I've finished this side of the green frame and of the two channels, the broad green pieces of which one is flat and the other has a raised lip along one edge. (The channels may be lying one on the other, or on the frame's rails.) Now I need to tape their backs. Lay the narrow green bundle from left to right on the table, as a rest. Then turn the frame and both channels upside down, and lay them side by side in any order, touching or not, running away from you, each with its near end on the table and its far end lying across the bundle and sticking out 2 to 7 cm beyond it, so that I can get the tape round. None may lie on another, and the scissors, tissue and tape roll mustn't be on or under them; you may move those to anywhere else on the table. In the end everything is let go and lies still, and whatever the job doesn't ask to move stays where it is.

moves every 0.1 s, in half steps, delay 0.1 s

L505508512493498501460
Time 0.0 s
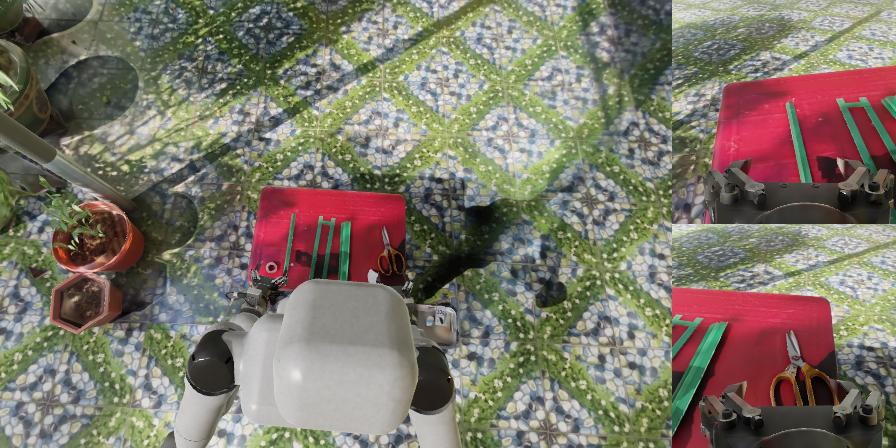C572 R550822309495560580600499507088e565741166 L445820319518559579597501477088e409743180

L509516524484498503460
L516512538475496505462
L517510543471494506482e501576577
L521504547470492504493e385556653
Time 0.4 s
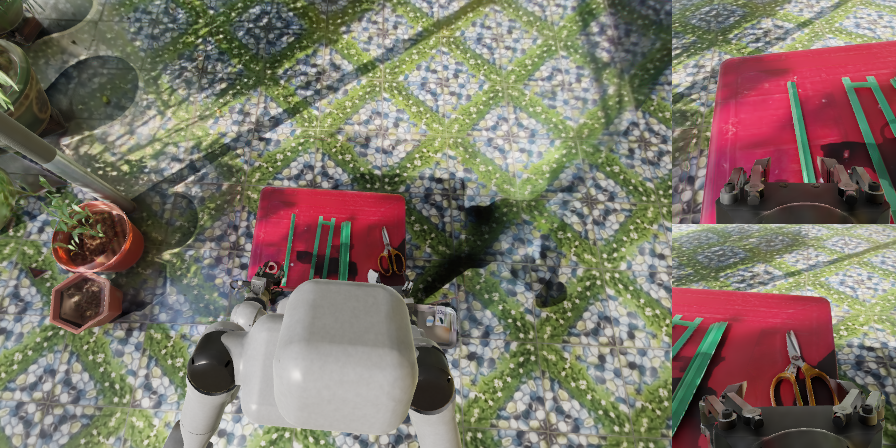C572 R550822309495560580600499507088e565741166 L446825322514571569598500480045e408750188

L521508545468494506500
L519516539462500511500e315498772
L513524538456500513500e367488779
L497518528467500514500e415478708
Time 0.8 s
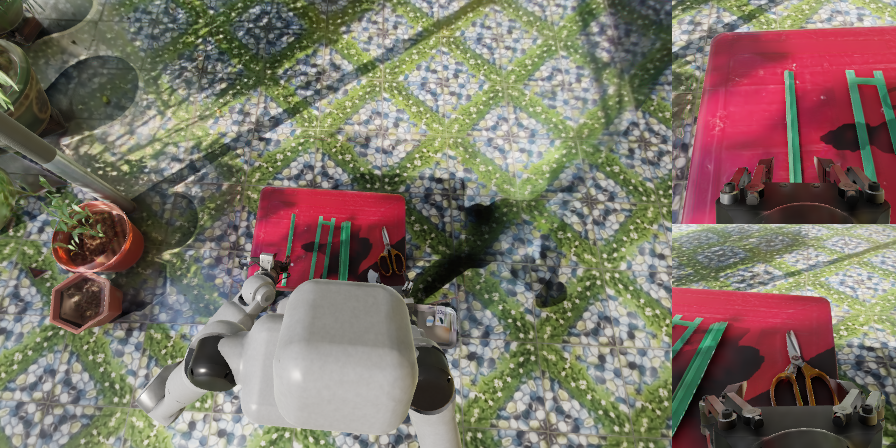C572 R550822309495560580600499507088e565741166 L451827329511584554599496486042e388757218

L490514532472500513500e457482668
L497510534476498509500
L506508532480498504500
L506504523488498502500e496486571
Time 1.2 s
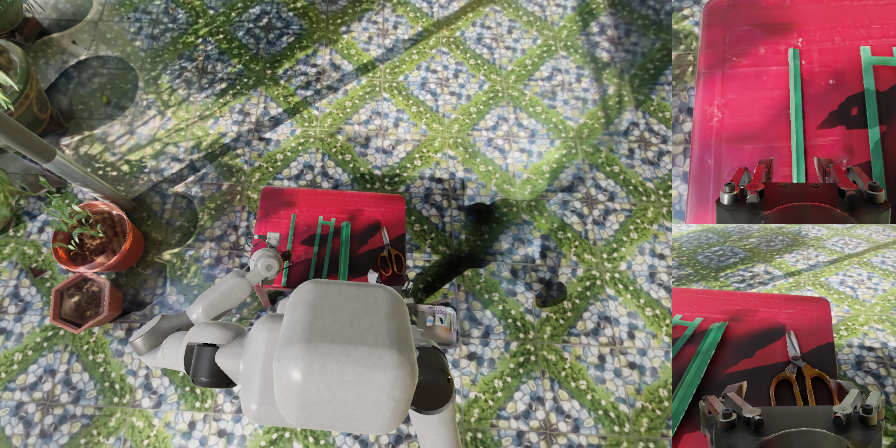C572 R550822309495560580600499507088e565741166 L451831333505594534599499488042e380755249

L498504520494498502500
L500508513494500502500
L501508514494500502500e497486544
L504508515494498502500e494480552
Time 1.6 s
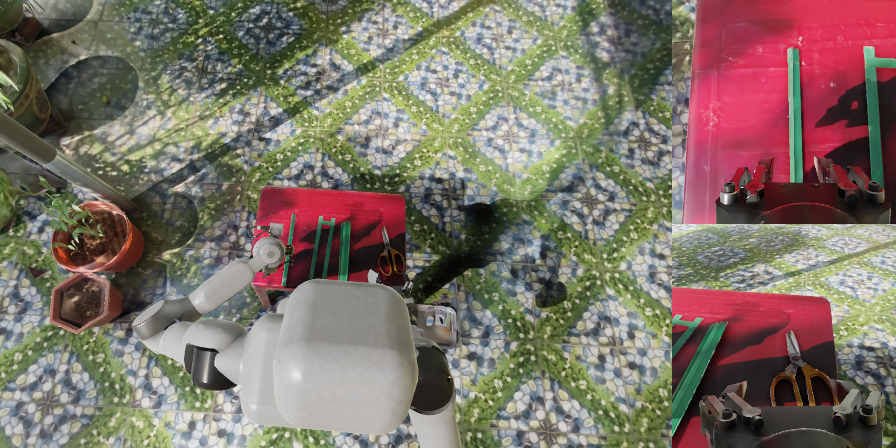C572 R550822309495560580600499507088e565741166 L453832336505596529599499489042e380754258

L500506518495500504500
L500504513
L499502506e494486521
Le491484518
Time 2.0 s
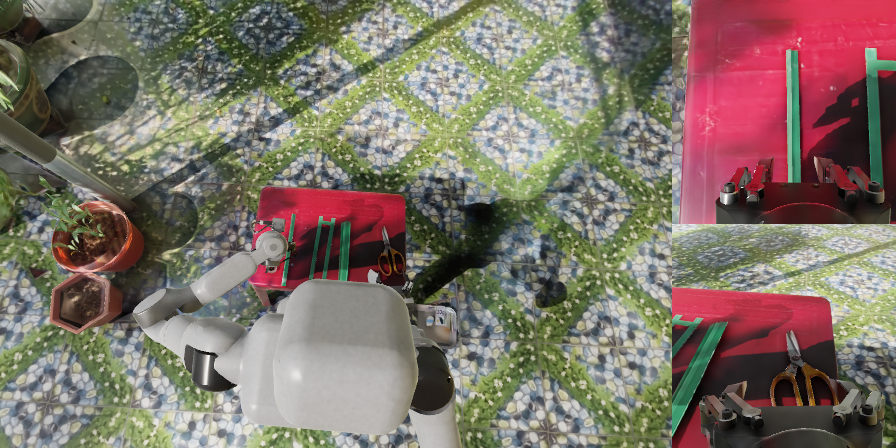C572 R550822309495560580600499507088e565741166 L453833338504597526599499489042e380752265

L497500503
hold
hold
hold
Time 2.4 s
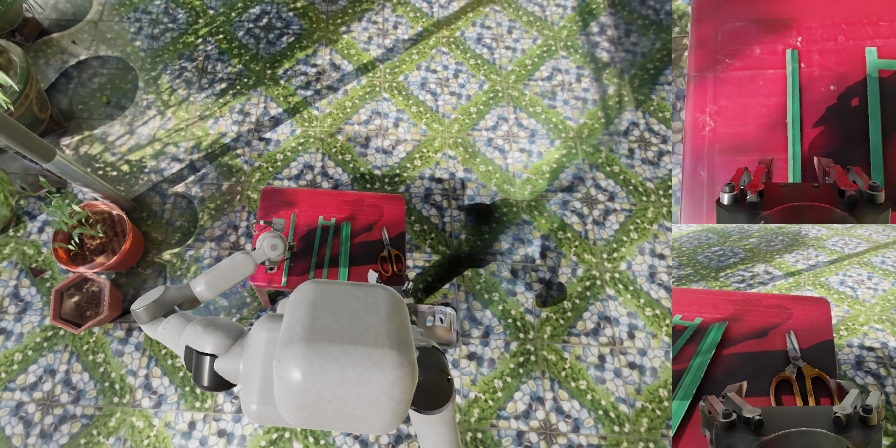C572 R550822309495560580600499507088e565741166 L453833338503597526599500489042e379751267

hold
L503514503
L502526506
L503540503e498490523
L500540500e496482529
L494536502
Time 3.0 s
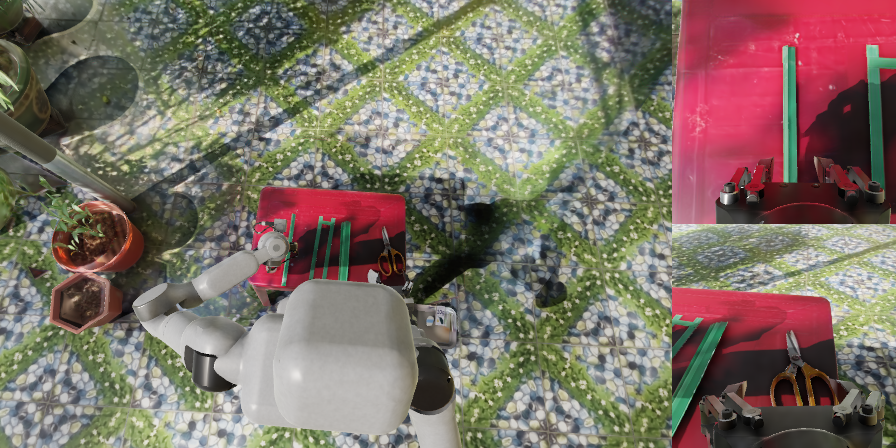C572 R550822309495560580600499507088e565741166 L454838339504596526599499489042e380750269

L494520502
L498518501e495484522
L503516500e495480528
L494518499
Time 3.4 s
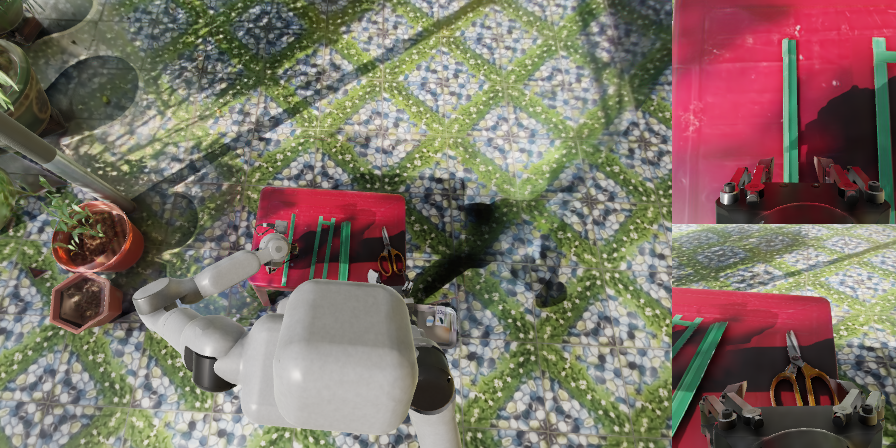C572 R550822309495560580600499507088e565741166 L454843339504596526599499489042e379748272

L496514498
L496514501
L500514500e498486520
L500516497e498482525
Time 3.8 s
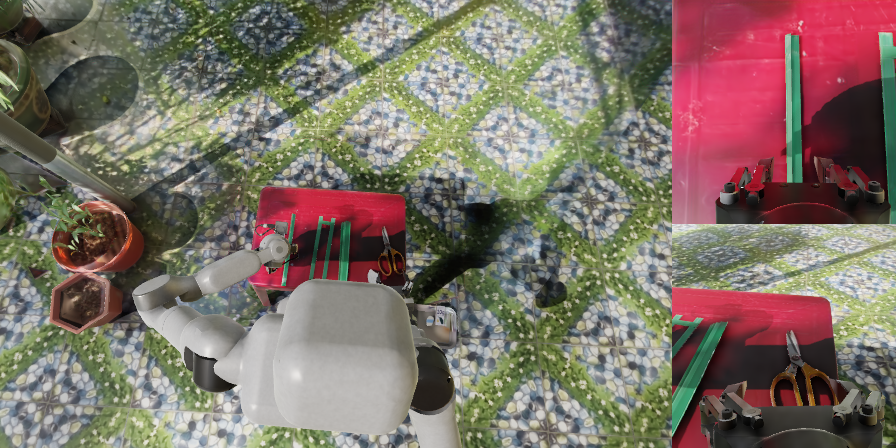C572 R550822309495560580600499507088e565741166 L454846339504597526599499489042e379747274

L496510501
L496506501
hold
hold
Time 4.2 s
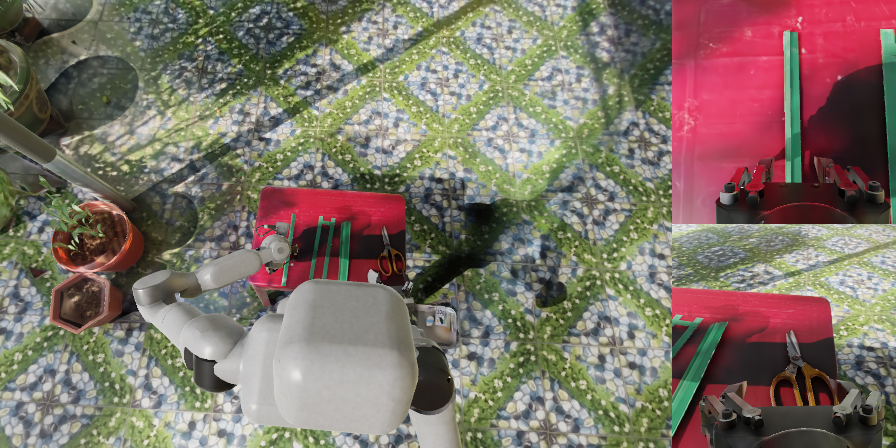C572 R550822309495560580600499507088e565742166 L454847339503596526599499489041e379745277

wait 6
R485506507492502499460 L499502498499498498460
R469510516486504499460 L499502498499498498460
R446506532480504501460 L494500499498500501471
R438512535474506500479e483576564 L497498500500500500487e497486515
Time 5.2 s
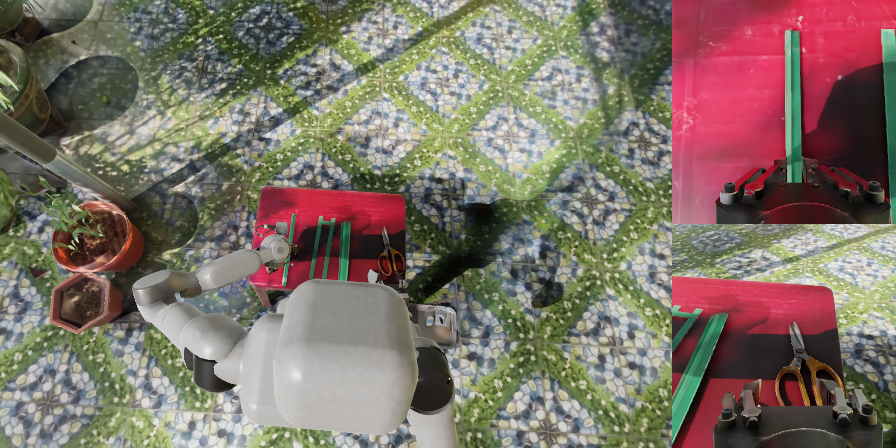C572 R546825310497567574600498505053e564746170 L454848339504597526599499489014e379745278

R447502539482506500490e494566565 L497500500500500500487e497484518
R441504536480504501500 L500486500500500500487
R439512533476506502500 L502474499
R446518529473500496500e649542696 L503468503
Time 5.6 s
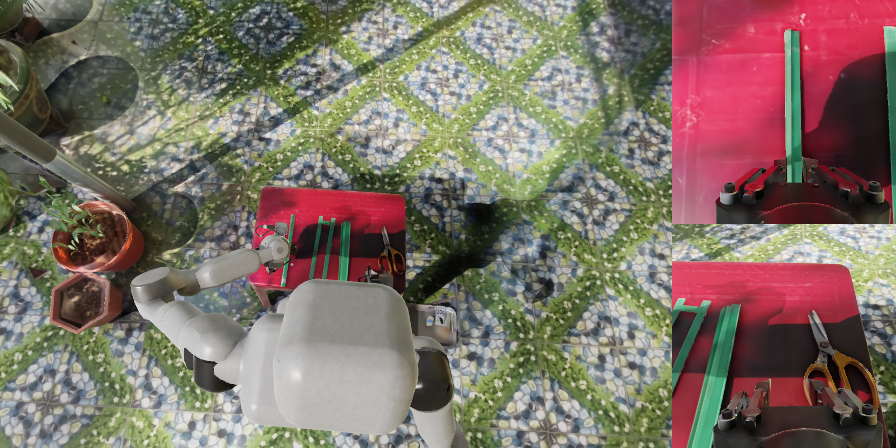C572 R535826316500578563600501499038e569759187 L453847339503597525599499490014e378743279

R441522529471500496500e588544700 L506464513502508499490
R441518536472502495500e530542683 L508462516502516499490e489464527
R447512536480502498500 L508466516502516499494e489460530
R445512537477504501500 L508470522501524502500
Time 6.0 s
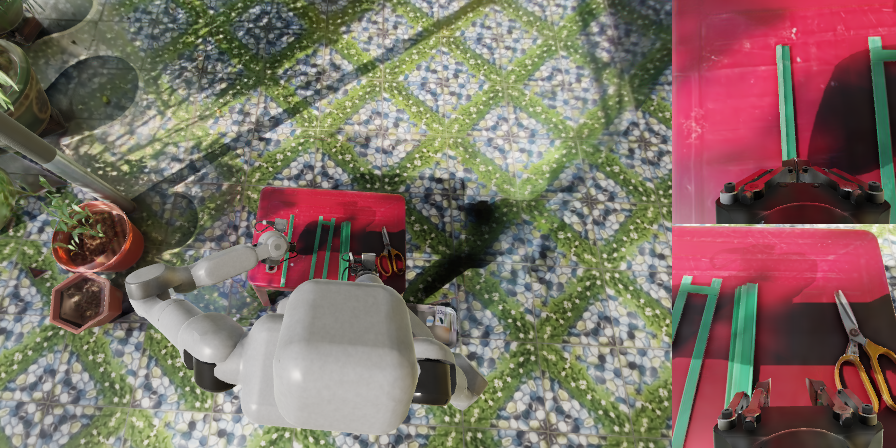C572 R524830321502589546600499497038e586767221 L454841340505597525599499483000e377739281

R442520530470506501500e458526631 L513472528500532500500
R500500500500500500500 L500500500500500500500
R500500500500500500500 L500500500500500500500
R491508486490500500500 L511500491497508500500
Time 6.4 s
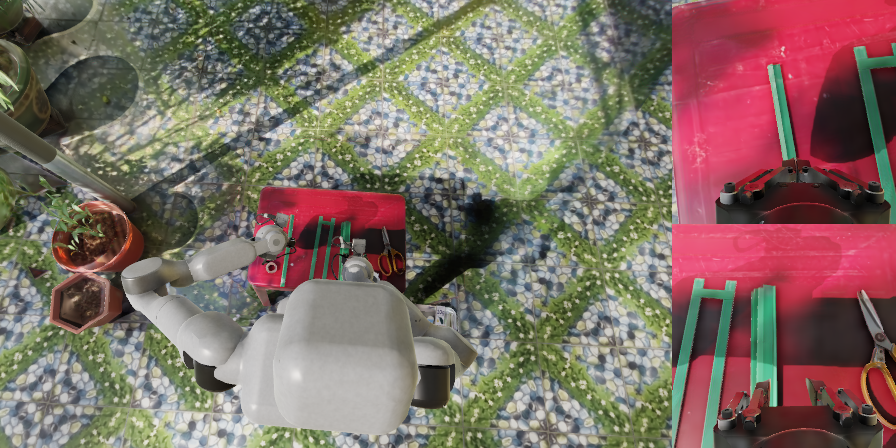C572 R518832324503593536600499494038e582770237 L454838343507597524596500473000e376736284

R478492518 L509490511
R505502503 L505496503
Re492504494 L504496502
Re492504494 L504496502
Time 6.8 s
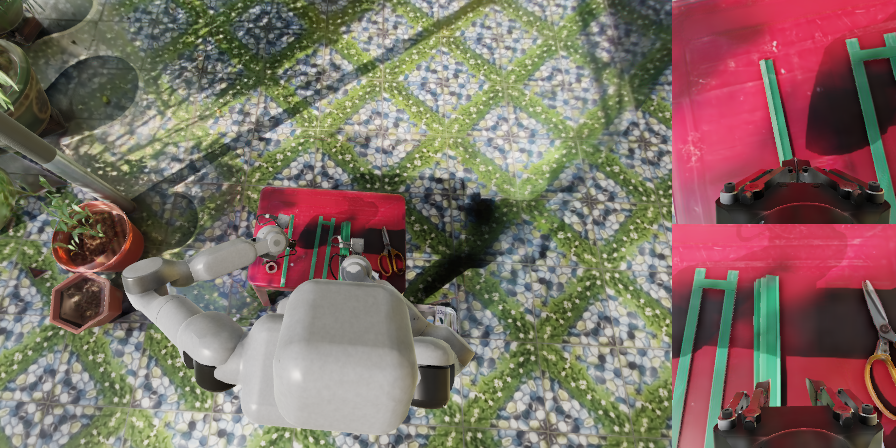C572 R516832324502594534600500494038e581771237 L455838342507597523595500470000e376736284

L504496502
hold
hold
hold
